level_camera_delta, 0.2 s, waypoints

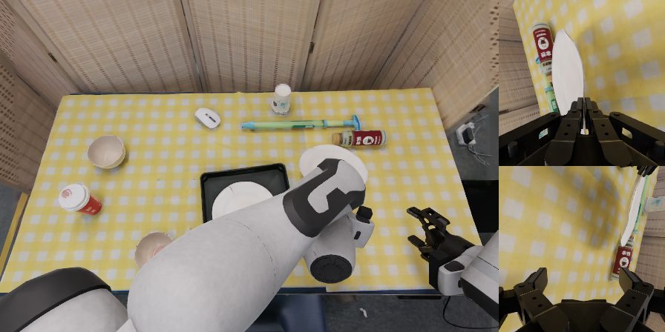R 419 732 156, -26 70 67, -25 -72 65, 85. L 215 729 250, 25 70 67, -24 72 -65, 3. Camera 857, -1 91 41, 100 1 0

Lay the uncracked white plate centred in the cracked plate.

R500500500 L468465484501481500497
